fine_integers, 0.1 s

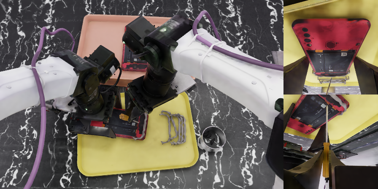R 234 15 110, -14 22 -97, -83 -56 0, 10. L 253 70 17, -4 -9 -100, 99 -14 -2, 81. Camera -6 -7 710, 44 0 -90, 1 -100 0
23435,1524,10951,-26477,13992,3491,1045,25341,7001,1689,23337,20356,-1314,8134

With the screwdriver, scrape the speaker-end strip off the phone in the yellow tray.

23384,1109,9994,-26544,14158,3567,0,25341,7002,1689,23337,20356,-1314,6216
